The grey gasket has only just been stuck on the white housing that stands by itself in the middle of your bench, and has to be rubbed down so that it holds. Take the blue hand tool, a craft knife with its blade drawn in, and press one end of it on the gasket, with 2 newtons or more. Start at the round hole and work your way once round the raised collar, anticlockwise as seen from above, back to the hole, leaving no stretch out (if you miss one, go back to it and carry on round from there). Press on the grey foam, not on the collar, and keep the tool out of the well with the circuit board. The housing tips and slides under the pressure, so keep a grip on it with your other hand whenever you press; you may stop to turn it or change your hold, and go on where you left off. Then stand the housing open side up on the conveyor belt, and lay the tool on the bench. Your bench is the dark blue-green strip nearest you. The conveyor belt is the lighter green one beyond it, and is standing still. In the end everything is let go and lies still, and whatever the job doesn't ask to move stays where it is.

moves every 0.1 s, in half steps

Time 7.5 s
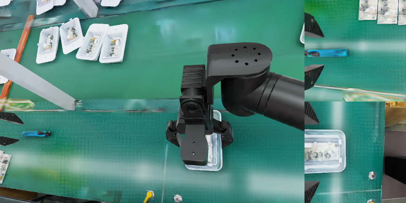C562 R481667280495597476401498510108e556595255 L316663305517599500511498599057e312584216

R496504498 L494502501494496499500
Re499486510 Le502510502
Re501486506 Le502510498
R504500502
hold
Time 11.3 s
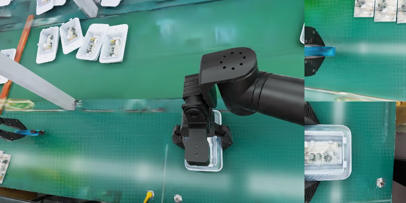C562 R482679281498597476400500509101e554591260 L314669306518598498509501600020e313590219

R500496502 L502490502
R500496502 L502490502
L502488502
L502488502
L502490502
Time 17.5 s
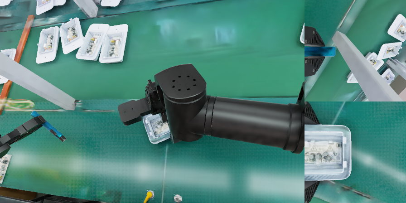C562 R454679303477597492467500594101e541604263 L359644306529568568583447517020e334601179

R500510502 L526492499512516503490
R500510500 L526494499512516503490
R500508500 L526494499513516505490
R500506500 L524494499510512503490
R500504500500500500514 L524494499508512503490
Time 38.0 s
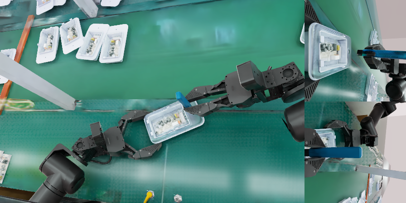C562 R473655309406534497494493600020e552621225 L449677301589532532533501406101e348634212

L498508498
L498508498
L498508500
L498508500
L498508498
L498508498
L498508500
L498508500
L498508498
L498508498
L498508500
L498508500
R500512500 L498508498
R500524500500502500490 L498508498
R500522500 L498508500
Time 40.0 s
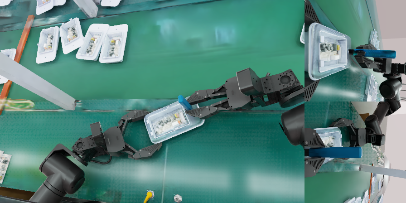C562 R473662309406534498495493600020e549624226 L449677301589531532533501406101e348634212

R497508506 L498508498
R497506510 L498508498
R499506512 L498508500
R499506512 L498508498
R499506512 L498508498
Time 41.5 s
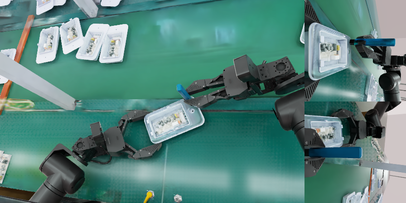C562 R472662317406534498495493600020e544625233 L449677301589531532533501406101e348634212

R501504512 L498508498
R501504512 L498508498
R499504512 L498508498
R499504512 L498508498
R499504512 L498508498
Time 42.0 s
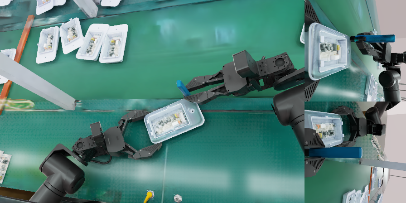C562 R472662320406534498495493600020e543625235 L449677301589531532533501406101e348634212

R501494508498512500490 L498508498
R500484504498524502490 L498508498
R504488496498530504490 L498508498
R503500494496534504490 L498508498
R501506492496536504490 L498508498
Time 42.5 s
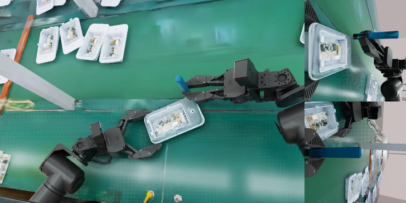C562 R472660323407531521521495598020e547625223 L449677301589531532533501406101e348634212

R501504492498536504490 L498508498
R499504492499534506490 L498508498
R499504492497534506490 L498508498
R499506492497536506490 L498508498
R497504492499536506490 L498508498
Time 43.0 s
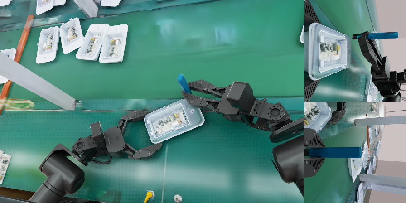C562 R473660323418527551552497585020e547626206 L449677301589531532533501406101e348634212

R497504490500536504490e487502439 L498508498
R497502492500536504490e483502444 L498508498
R495504491499534506490 L498508498
R495504493501534506490 L498508498
R497502494500536504490 L498508498
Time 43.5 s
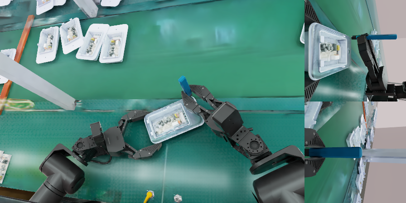C562 R474661323440524576578498563020e540628192 L449677301589531532533501406101e348634212

R493502493501536506490 L498508498
R489502491501534506490 L498508498
R491502491501536506490 L498508498
R491504493500524504490 L498508498
R489510493500510504490 L498508498
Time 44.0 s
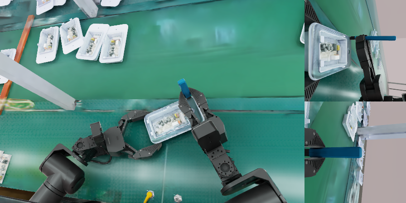C562 R473661322462521590592500539020e529632183 L449677301589531532533501406101e348634212

R498508498502506500490 L498508498
R498512496500506500490 L498508498
R496508496 L498508498
R496506496 L498508498
R496506496 L498508498
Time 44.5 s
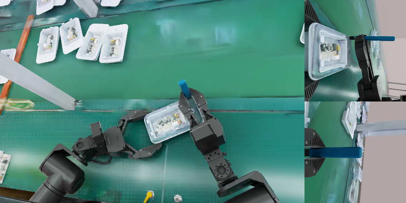C562 R473662322465520592593500536020e526632183 L449677301589531532533501406101e348634212

R496506496 L498508498
R498506496 L498508498
R498506496 L498508498
R498506498 L498508498
R498506498 L498508498
R498506498 L498508498
R498506498 L498508498
R498506498 L498508498
R498504498 L498508498
R498504498 L498508498
R498504498 L498508498
R498504498 L498508498
R498504498 L498508498
R498504498 L498508498
R498504498 L498508498
R496500500 L498508498
R494494503 L498508498
R490498501 L498508498
R488504499 L498508498
R483504496 L498508498
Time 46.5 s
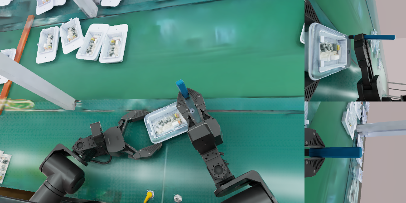C562 R472662322465520592593500535020e526633183 L449677301589531532533501406101e348634212

R479504494 L498508498
R475502491 L498508498
R475502491 L498508498
R475502491 L498508498
R475502491 L498508498
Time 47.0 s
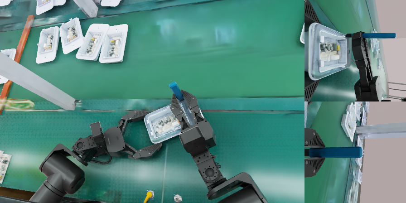C562 R467662321466520592594500535020e524633183 L449677301589531532533501406101e349634212

R475502489 L498508498
R475502489 L498508498
R475502491e502500504 L498508498
R475502491e505500505 L498508498
R475502491 L498508498
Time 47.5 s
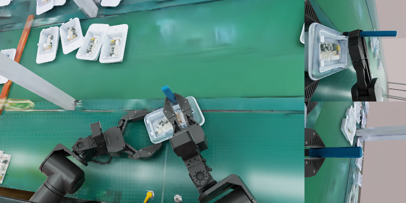C562 R462661319466520592594500535020e523634183 L449677301589531532533501406101e349634212

R477502491 L498508498
R477502491 L498508498
R475502489 L498508498
R475502491 L498508498
R475502491 L498508498
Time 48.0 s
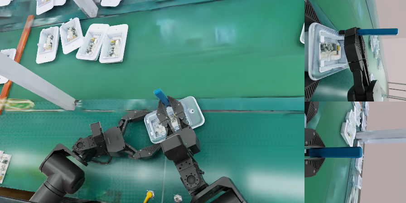C562 R456661317465520592594500535020e521634183 L449677301589531532533501406101e349634212

R477502491e505502507 L498508498
R477502491e507502509 L498508498
R477502491 L498508498
R479502490 L498508498
R479502490 L498508498
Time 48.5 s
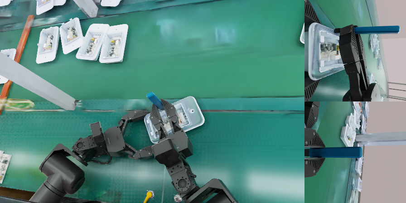C562 R452661315465520592594500535020e520635184 L449677301589531532533501406101e349634212

R477502491 L498508498
R477502491 L498508498
R479502490e505502509 L498508498
R479502492e507502511 L498508498
R477502493 L498508498
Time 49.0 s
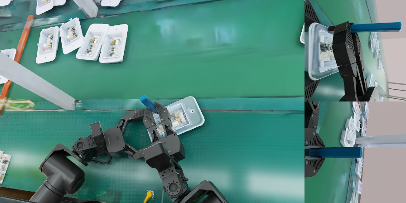C562 R447661314465520592594500535020e520635185 L449677301589531532533501406101e349634212

R479502490 L498508498
R479502490 L498508498
R479502490 L498508498
R479502490e503504510 L498508498
R479502490e505504511 L498508498
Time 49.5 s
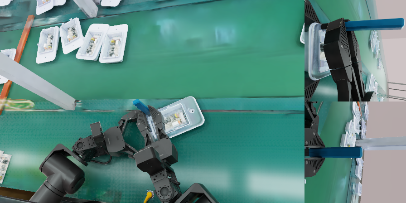C562 R441660311466520592594500535020e518636186 L449677301589531532533501406101e349634212

R479500490 L498508498
R485494494498492500490 L498508498
R492486497498488500490 L498508498
R502478504502476500490 L498508498
R507468507504466502490 L498508498
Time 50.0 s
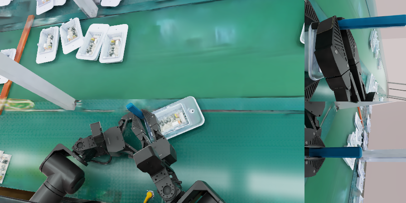C562 R437660308452523584587502549020e524635188 L449677301589531532533501406102e349634212

R514470513508466499490 L498508500
R514474516510466497490 L498508498
R512482515510464497490 L498508498
R514482516512466497490 L498508498
R512484517510466497490 L498508498
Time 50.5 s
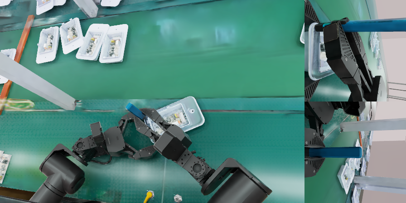C562 R436659307425521563565499576020e538631199 L449677301589531532533501406102e349634212

R510484515510464499490 L498508498
R510482517512464499490 L498508498
R510484517512466499490 L498508498
R508482517510466499490 L498508498
R506484515510464499490 L498508498
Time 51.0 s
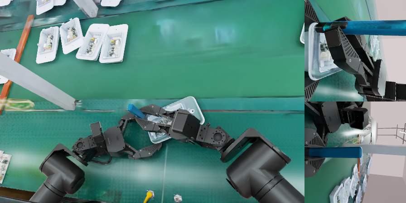C562 R437659307408520534534494594020e543629212 L449677301589531532533501406102e349634212

R504482516512464501490 L498508498
R502484516512466501490 L498508498
R502484516510464501490 L498508498
R502482516510464501490 L498508498
R500482518512466503490 L498508498
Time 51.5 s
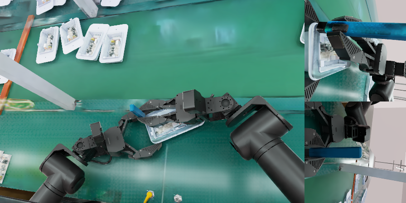C562 R437658307402519501499489599020e539629229 L449677301589531532533501406101e349634212

R500484514512464503490 L498508498
R500486514510464503490 L498508498
R498484518510464503490 L498508498
R496488517508478503490 L498508498
R496492517506490503490 L498508498
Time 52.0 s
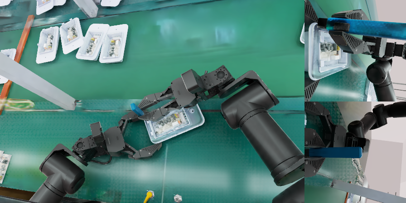C562 R437658307405518475472484595020e528628245 L449677301589531532533501406101e349634212

R501498506506492501490 L498508498
R499494506506496501490 L498508498
R499494508 L498508500
R499498506 L498508498
R496496504 L498508498
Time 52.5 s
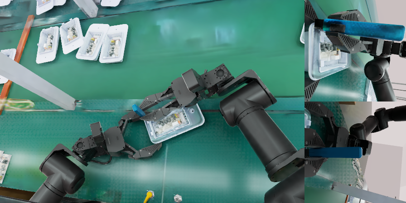C562 R437660307406518472469483593020e526627248 L449677301589531532533501406101e349634212

R498496504 L498508498
R498500504e501492512 L498508498
R498502504e501492512 L498508498
R500504502 L498508498
R500504502 L498508498
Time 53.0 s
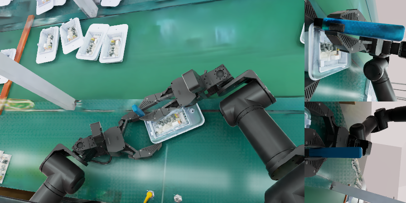C562 R437660307406517472469482593020e526627249 L449677301589531532533501406101e349634212

R500504504 L498508498
R500502504 L498508498
R500502504 L498508498
R500502502 L498508498
R500502502 L498508500
R500502504 L498508498
R500502504 L498508498
L498508500
R500502502 L498508498
R500502502 L498508498
R500502504 L498508498
R500502504 L498508498
R496498498 L498508500
R493494495502500496490 L498508500
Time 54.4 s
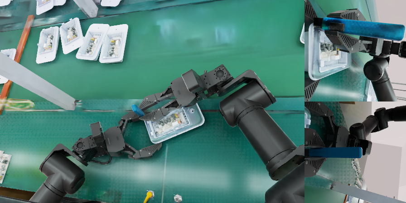C562 R436660307406518472469482593020e526627249 L449677301589531532533501406101e349634212

R495500491 L498508498
R499506488 L498508498
R502506486500500500490 L498508498
R506504479498500498490 L498508498
R507504475496498496490 L498508498
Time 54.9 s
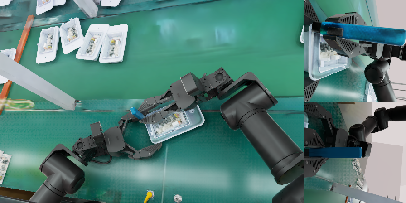C562 R436660305406518473470484594020e529627246 L449677301589531532533501406101e349634212

R507504475 L498508498
R507504477 L498508498
R507504477498498498490 L498508498
R509506477 L498508498
R509506477498500496490 L498508498
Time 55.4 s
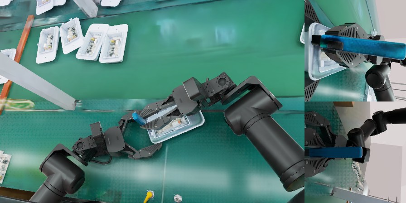C562 R438660300406518472469486594020e533627243 L449677301589531532533501406101e349634212

R507504477 L498508498
R509504475498498496490 L498508498
R509504475 L498508498
R507506477498498498490 L498508498
R507506477 L498508498
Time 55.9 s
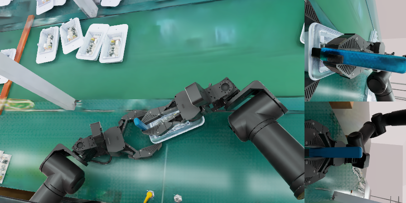C562 R440660296406518472469489595020e537627239 L449677301589531532533501406101e349634212

R509504475498498498490 L498508498
R509504475496498496490 L498508498
R507506477 L498508498
R509506477 L498508498
R509504477 L498508498
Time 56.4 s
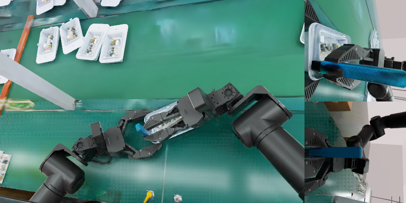C562 R441660291406518471469492595020e540626236 L449677301589531532533501406101e349634212

R508504483 L498508498
R507504489 L498508498
R505492495500506498490 L498508498
R504480500500516498490 L498508498
R504476502502514500490 L498508498
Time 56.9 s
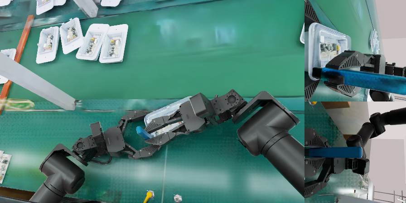C562 R442659289405520476475494597020e545625230 L449677301589531532533501406101e349634212

R504478504504522500490 L498508498
R503484508502534498490 L498508498
R508492497500534498490 L498508498
R505490495502534498490 L498508498
R506490499502536498490 L498508498
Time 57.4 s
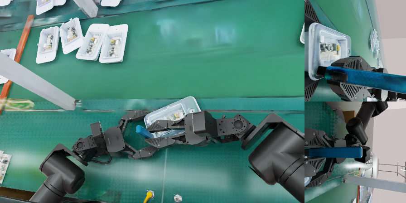C562 R443659290403523506505496600020e554620218 L449677301589531532533501406101e349634212

R504486498500536498490 L498508498
R504488498500536498490 L498508498
R504486498500534500490 L498508498
R504486500500534500490 L498508498
R502486500500534498490 L498508498
